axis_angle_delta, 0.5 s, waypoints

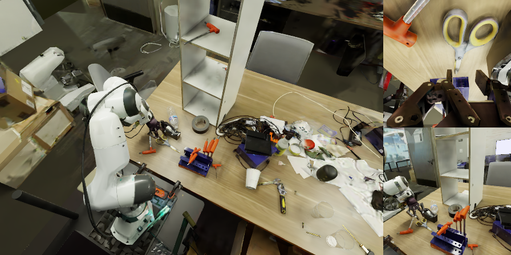R 451 169 81, -7 -61 -79, 99 -10 -1, 37. Camera -58 -324 1236, 48 26 -83, 49 -87 1

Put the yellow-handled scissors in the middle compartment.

position: -0.2 -4.2 -6.5; rotation: 0.93 -0.37 0.00 1.0; gripper: 3.6
